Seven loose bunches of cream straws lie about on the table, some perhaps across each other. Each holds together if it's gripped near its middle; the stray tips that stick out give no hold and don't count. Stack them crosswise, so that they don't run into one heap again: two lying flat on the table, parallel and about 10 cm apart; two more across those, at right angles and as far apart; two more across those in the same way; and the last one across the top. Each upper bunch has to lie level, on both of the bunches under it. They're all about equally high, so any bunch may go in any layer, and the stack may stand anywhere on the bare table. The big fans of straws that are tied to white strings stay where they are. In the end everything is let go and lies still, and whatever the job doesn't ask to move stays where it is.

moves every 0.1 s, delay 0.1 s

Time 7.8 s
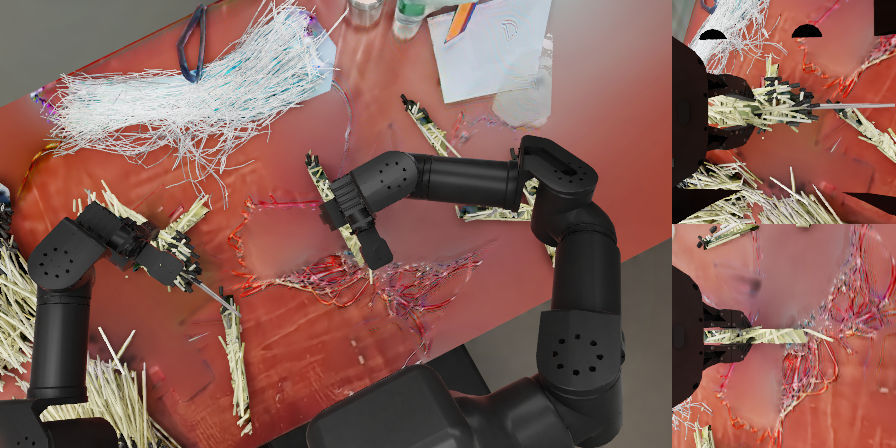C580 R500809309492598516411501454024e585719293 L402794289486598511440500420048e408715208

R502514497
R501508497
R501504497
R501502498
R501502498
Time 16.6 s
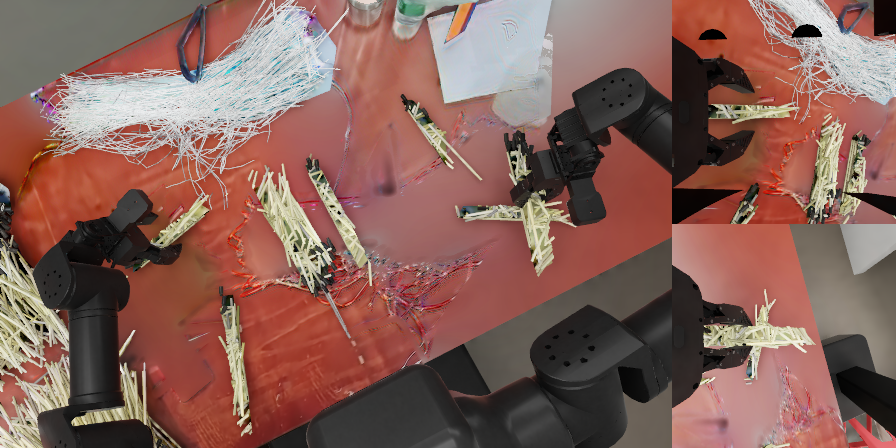C580 R595793312503599484401501485036e632686277 L410811298526594523566500425073e416729205

R438503497499518501490 L500507499499500500460
R438503496499518501490 L501503500500500500460
R439503497499518500490 L500500501500500500462
R437502497499517500490 L500499501500501500473
R435501498500517501490 L501499500500500500475
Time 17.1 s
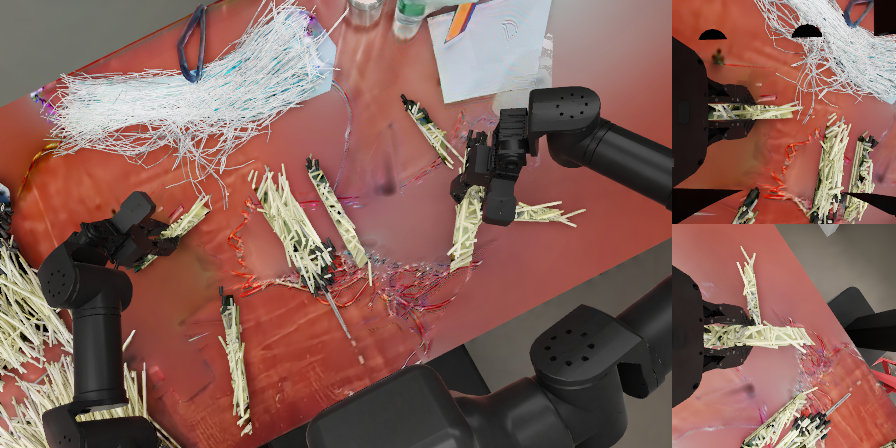C580 R564794312498598483402501520036e627693280 L410814297526594522566500425025e417730206

R434499499500518501490 L501499500500500500475
R435499498500518501490e476537508 L501493500500501500475
R434499499500517501490e470541507 L499489499
R434502496499518502490 L498477500
R434501497499518502490 L499468501
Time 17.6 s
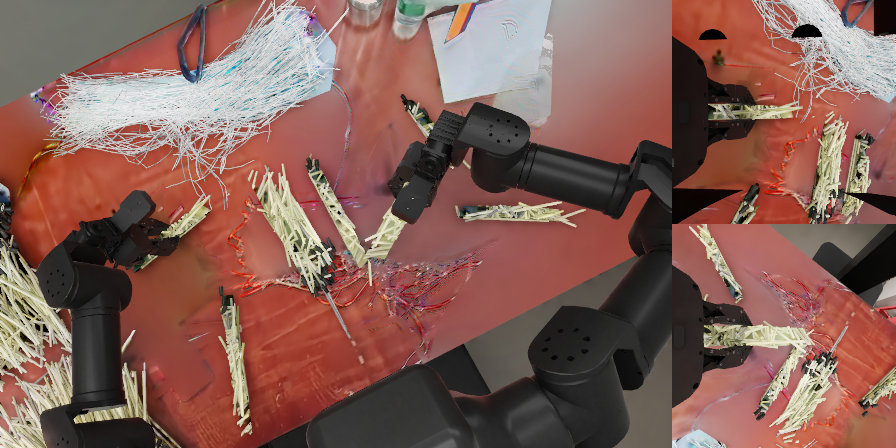C580 R533794313493599485414501551036e615708285 L410811297526594521565499424025e416729205

R433499499500518501490 L499466503
R434499499500518501490 L499471503
R436500498500518501490 L499483501
R439500499500517501490 L498493501
R446506498500515500490
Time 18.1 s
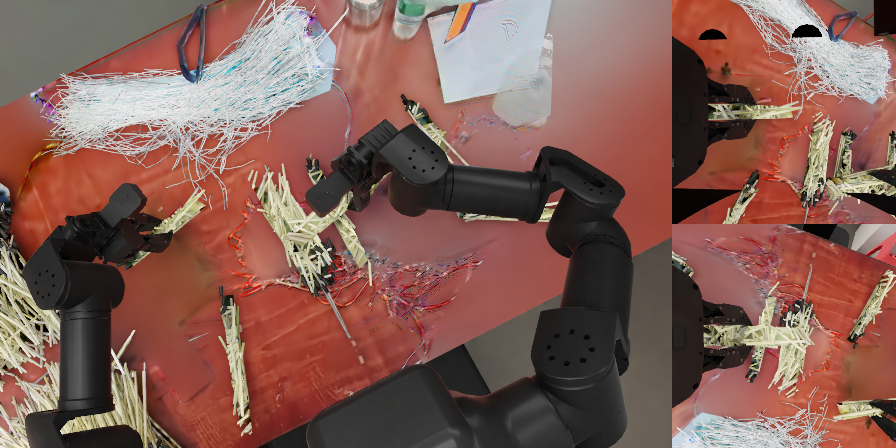C580 R501794314487598489436500577036e591723289 L410799297526594522565500424025e413727203

R453511500500514500490
R467520499499511500490
R478526499500509500490
R491527499500505499490
R496525497
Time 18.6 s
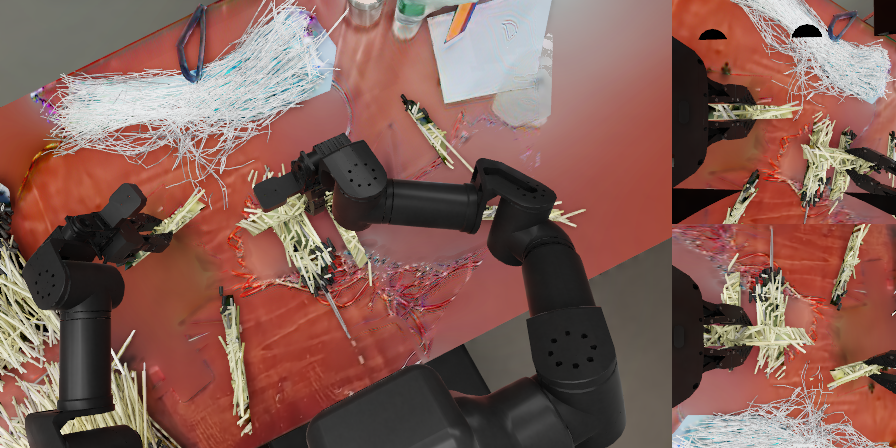C580 R483801315484598492453499588036e571729287 L410799297526594522565500424025e413727203

R500519499
R500514497
R500508498
R500504498
R500502499
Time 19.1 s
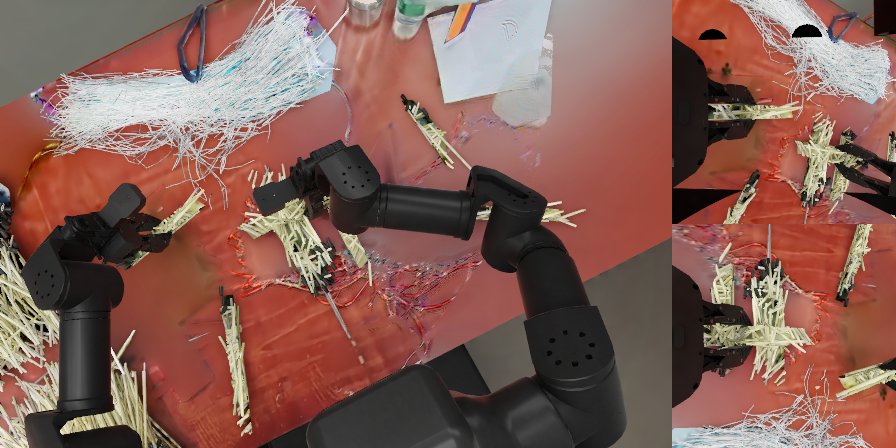C580 R483808314485599492454500589036e569731285 L410799297526594522565500424025e413727203

R500502499
R500502499
R500502499
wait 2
R500501499500500500530
R500500499500500500530
R500499499500500500527 L507499500
R500498500500500500512 L513498499
R500489501 L524498498500502500490
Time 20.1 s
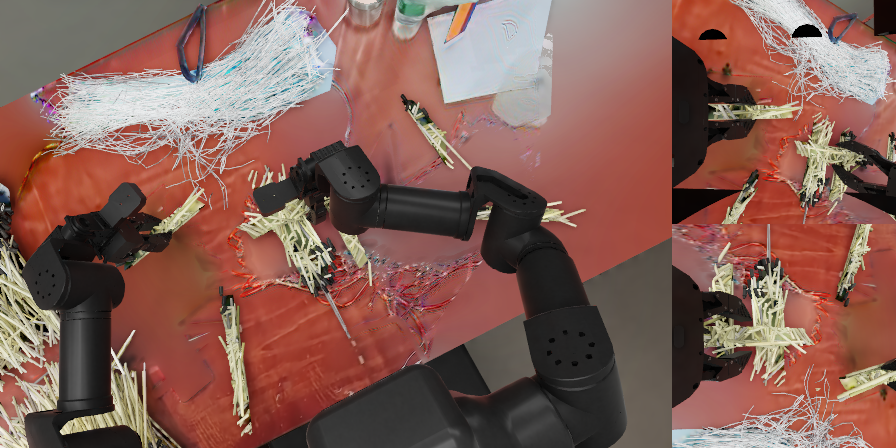C580 R483808314485598492454500589063e569731285 L411798298526594522566500424025e413727202

R501479501 L530499497500503500490
R506470507501494500500 L540499497500504500490
R512467511502488499500 L547499496500504499490
R524473521504481497500 L554500496500505499490
R531480524504477496500 L556500496500506500490
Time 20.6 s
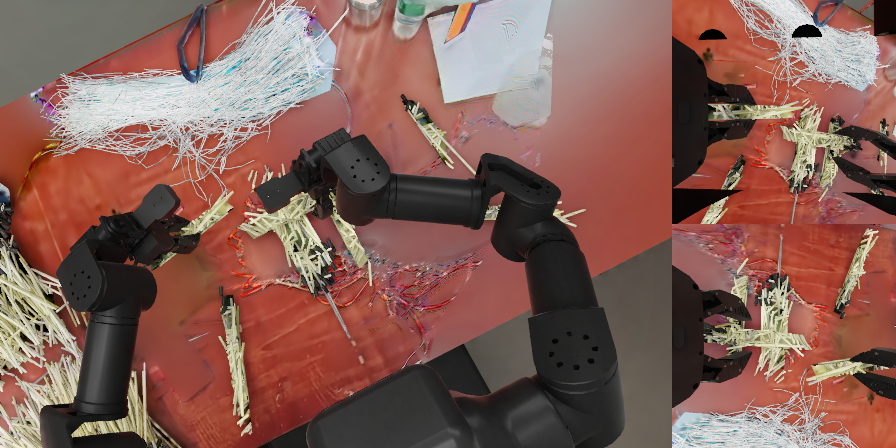C580 R486798315487599490443501582064e574726289 L428796296526594521563500422025e415730200

R539489528505476496505 L557501496500506499490
R539494529505476497505 L556501496500505499490
R541498528505477496506 L554502495500505500490
R541499528505476496500 L557501496500505499490
R541499528505476497505 L556502495500505499490e521514509
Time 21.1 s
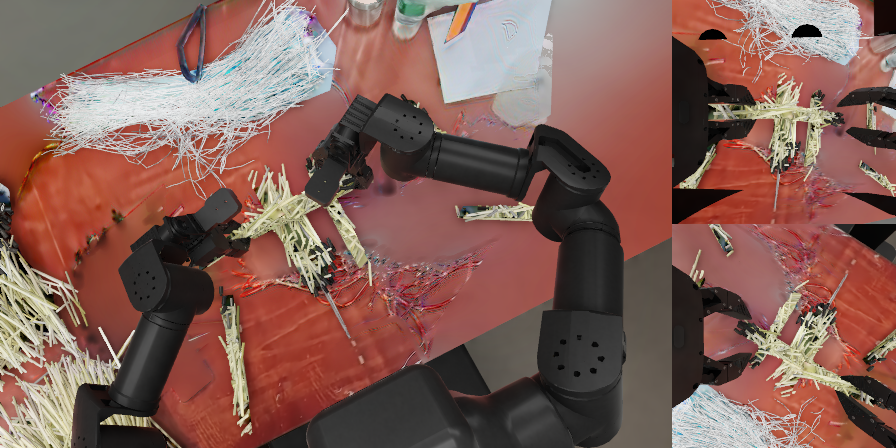C580 R504794327497600494412500548070e587716295 L454796295528594519556500417025e421735203

R541498529505477498500 L555502495500505500490e522513509
R540498530506477498505 L555502494500505499490
R540498529506476499500 L552501495500505499490
R540498528506476499500 L546502495500504499490
R541498529506477499500 L543503496500504500490
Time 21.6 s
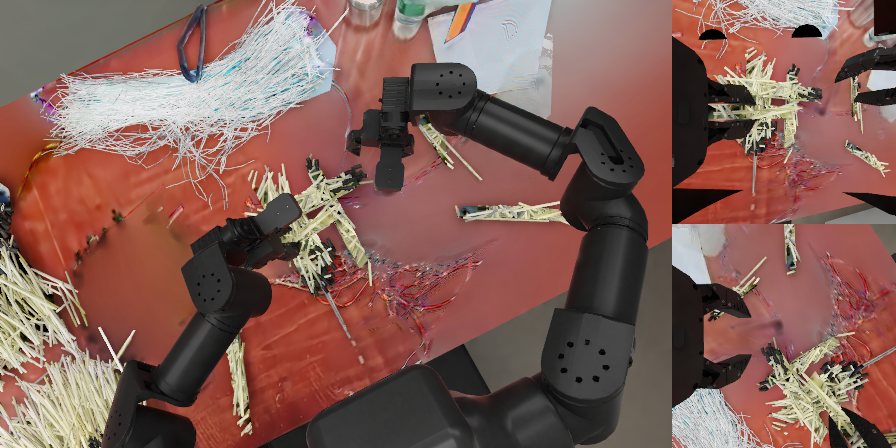C580 R523794339500600503400500503075e594707297 L479796293529594517551500414025e431740208

R540499528506477500500 L536508497500504500490
R539500528505477501500 L532512497500503499490
R538503526505478501500 L521518498
R535504525505479501500 L517521496499501500490
R527507519504482501500 L509520497
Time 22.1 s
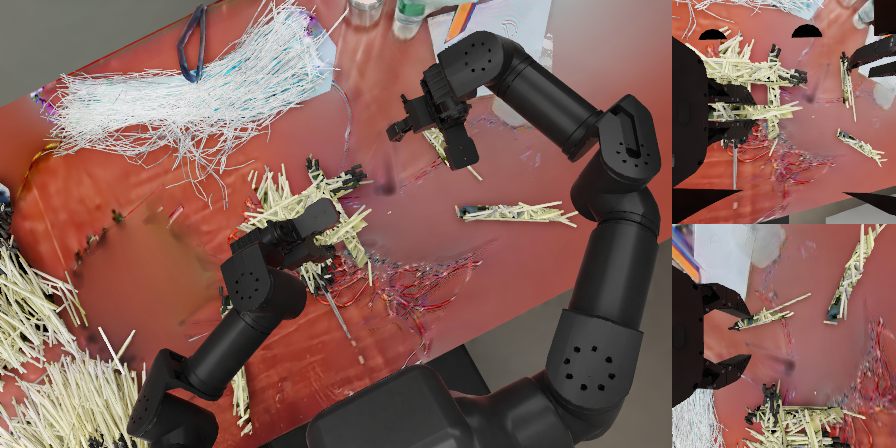C580 R542796351494599511408499460076e596701299 L493801292530594517547501412025e438743210

R520508515503486501500 L506517497
R513509508502490500500 L504513498
R508507505502493500500 L504509498
R502503503501497501500 L503504499
R501500503 L503502499
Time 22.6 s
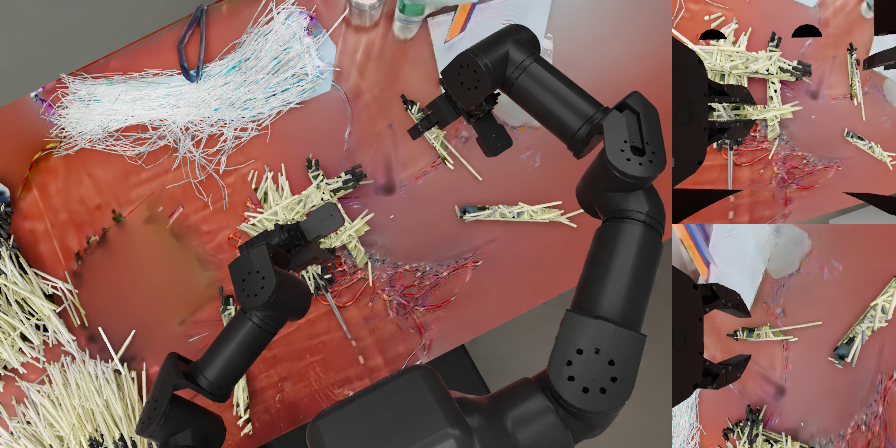C580 R550801356491599514418500442076e597699299 L494808292529594516547500412025e441745209

R500498503 L503501500
R500498503 L503501500
R500498502 L503500499
R500498502 L503500499
R500499502 L502500499
L502500500
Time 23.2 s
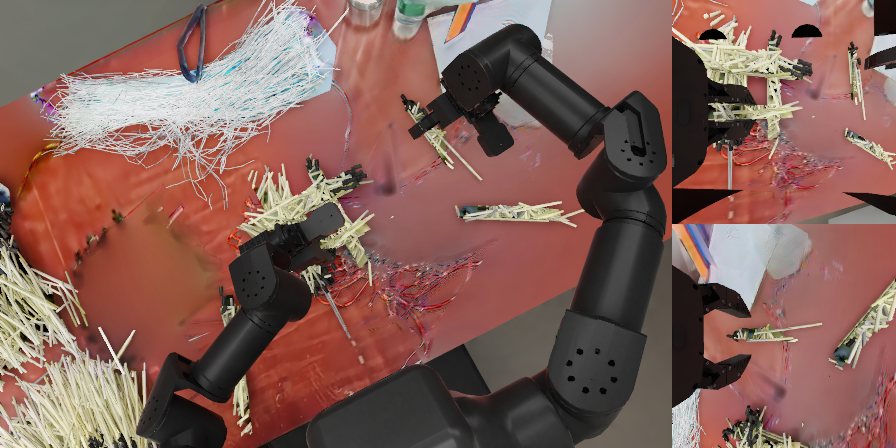C580 R550801357490599514418500442076e597699299 L494808291530594516547500412025e441745209

hold
hold
hold
hold
R501510500 L500500500500500500530
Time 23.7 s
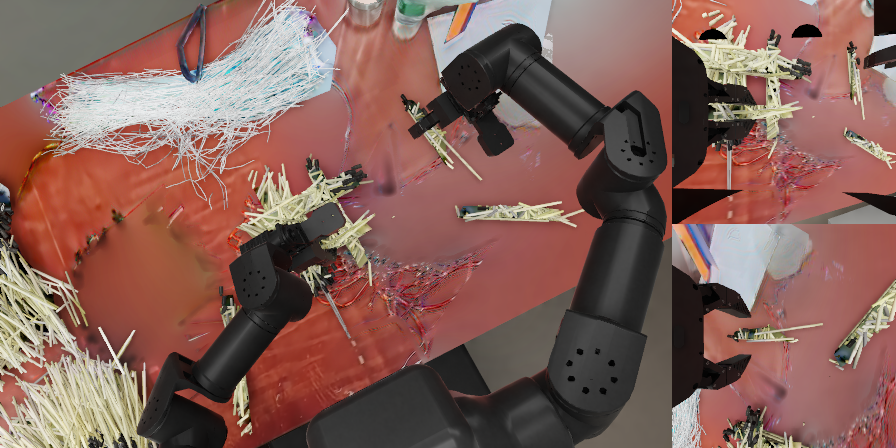C580 R550801357490599514418500442076e597699299 L495808292530594516547500412025e441745209

R502521499 L500500500500500500530
R503529497 L500499500500500500527
R502530496 L500498500500500500511
R501523497499500499460 L500489500
R501517497499500499460 L499481499
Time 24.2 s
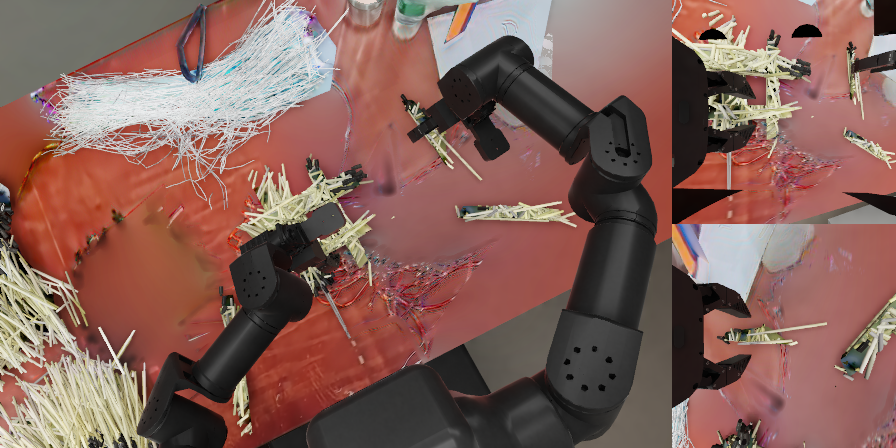C580 R551811357490598515418500442072e594703299 L495807291530594516547500412054e440744209

R500508498500500500460 L494474496500507501500
R500504498500500500460 L490472491500513502500
R500502498500500500462 L482476485500518504500
R500501498500500500469 L479481478499523505500e464475501
R500501498500500500469 L474490475500525506508e465476495
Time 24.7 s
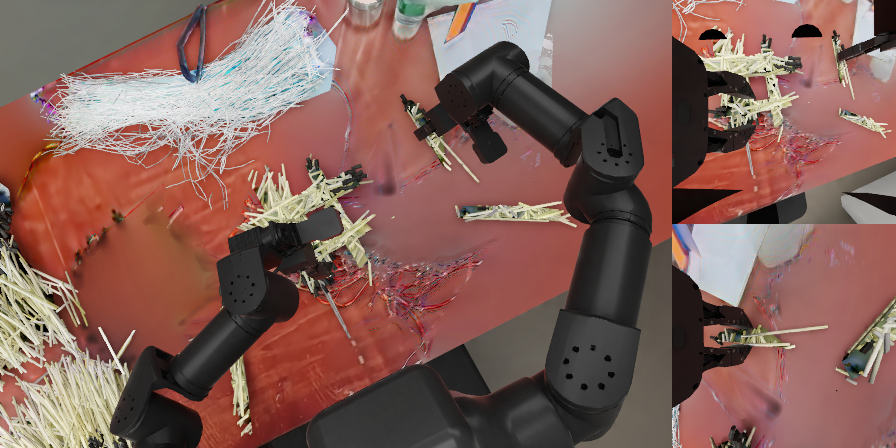C580 R551813357490598515418501442032e593704298 L492796285531595508527499404054e431738211

R500501498499500500469 L473494474501525506508
R500495499 L474498471500524506510
R500489499 L474499471500525506506
R499477501 L474500472501525505507
R499467502 L473501472501524505505
